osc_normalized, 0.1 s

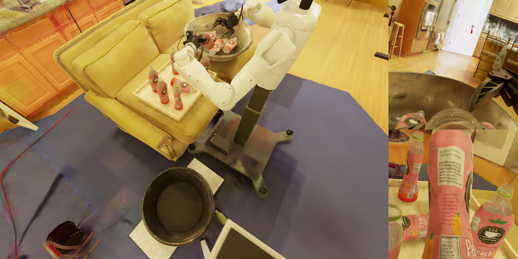R 418 -135 462, 42 87 -26, 90 -37 25, 85. L 466 10 516, 21 -98 -4, -92 -21 32, 29. Camera -50 938 1127, 28 -44 -85, -86 -50 -2

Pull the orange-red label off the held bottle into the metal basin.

[0.000, 0.000, 0.000, 0.000, 0.000, 0.000, -0.99, -0.001, -0.003, 0.046, -0.042, 0.005, -0.010, 0.56]
